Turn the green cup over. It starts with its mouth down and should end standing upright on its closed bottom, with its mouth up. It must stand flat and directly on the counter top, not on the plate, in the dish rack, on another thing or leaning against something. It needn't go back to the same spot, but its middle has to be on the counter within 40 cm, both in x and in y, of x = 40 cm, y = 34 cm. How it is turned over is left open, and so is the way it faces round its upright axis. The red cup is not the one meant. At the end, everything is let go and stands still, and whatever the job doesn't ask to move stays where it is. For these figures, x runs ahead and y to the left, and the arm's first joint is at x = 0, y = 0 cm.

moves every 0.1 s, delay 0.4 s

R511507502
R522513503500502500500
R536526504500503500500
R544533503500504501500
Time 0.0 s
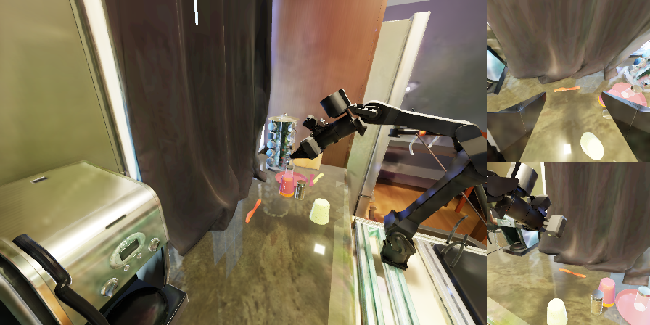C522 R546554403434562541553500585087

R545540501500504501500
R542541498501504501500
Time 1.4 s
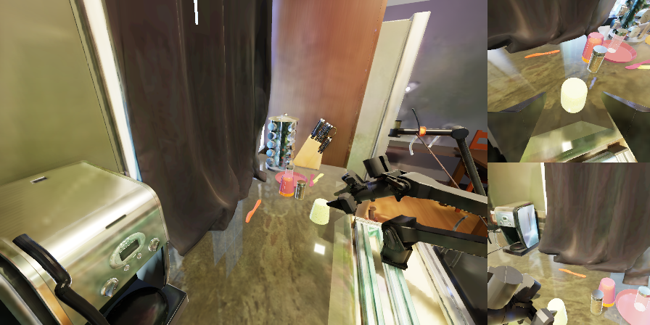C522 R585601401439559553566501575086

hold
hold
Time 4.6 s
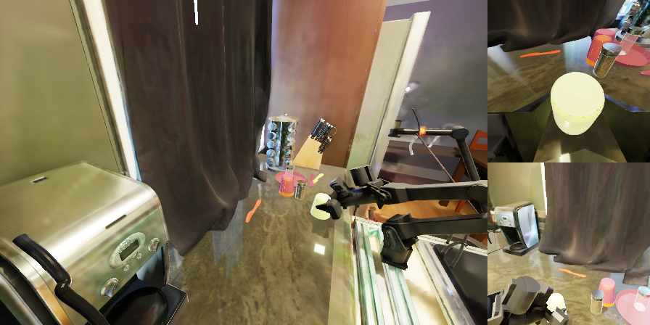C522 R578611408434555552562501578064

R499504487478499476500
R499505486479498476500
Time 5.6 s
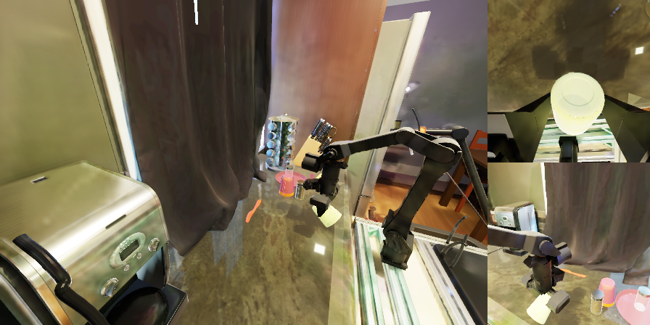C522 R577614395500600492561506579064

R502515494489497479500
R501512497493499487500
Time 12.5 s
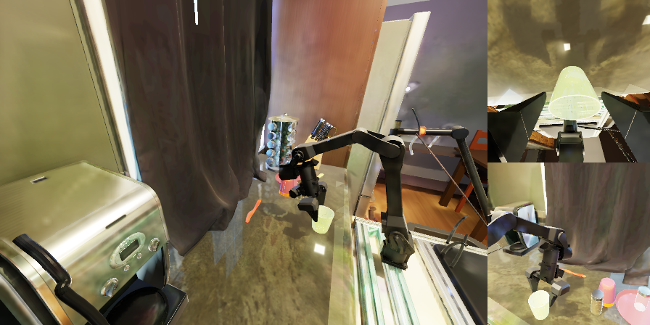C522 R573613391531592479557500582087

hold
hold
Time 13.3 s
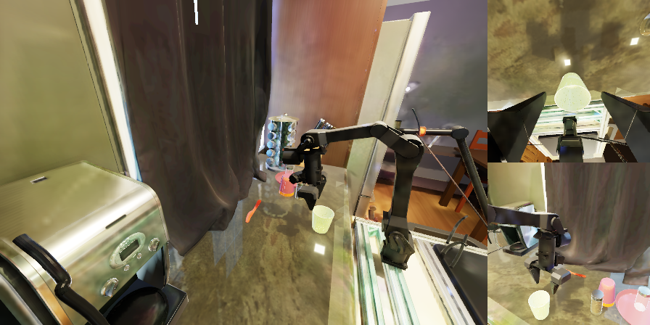C522 R568602394515598490557500582087

hold
hold
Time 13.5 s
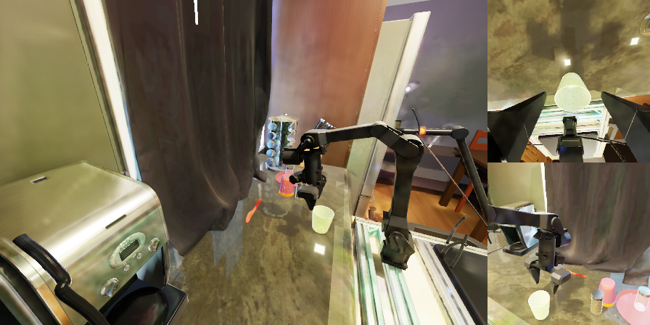C522 R568602394515598489557500582087

hold
hold
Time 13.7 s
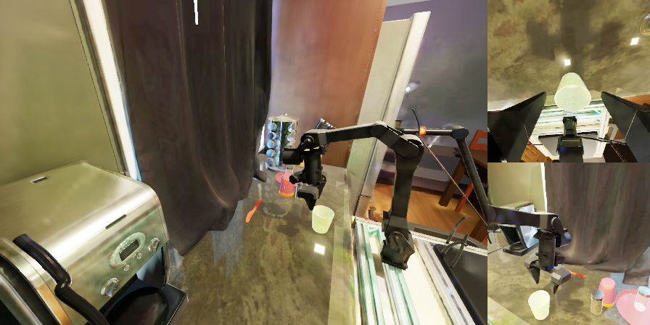C522 R568602394515598489557500582087

hold
hold
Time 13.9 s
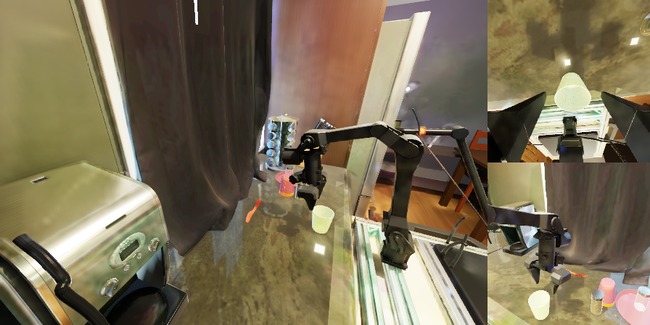C522 R568602394515598489557500582087

done
